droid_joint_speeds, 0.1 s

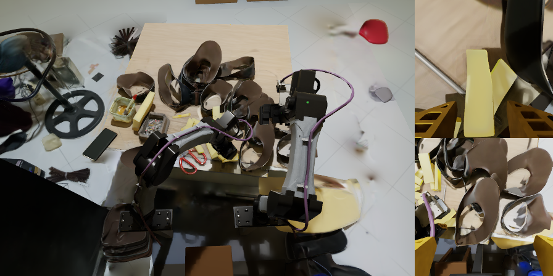R joints -13 77 97 -83 -6 -10, 276 -274 297, 46 1 -89, -2 -100 -2, 93. L joints -47 116 84 -44 12 0, 268 -113 45, 1 -32 -95, -76 -62 20, 44. Camera -145 -29 963, 47 0 -88, -4 -100 -2

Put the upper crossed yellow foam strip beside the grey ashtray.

[0.00, 0.00, 0.00, 0.00, 0.00, 0.00, 0.00, -0.01, 0.03, 0.00, 0.03, 0.00, -0.01, 0.52]
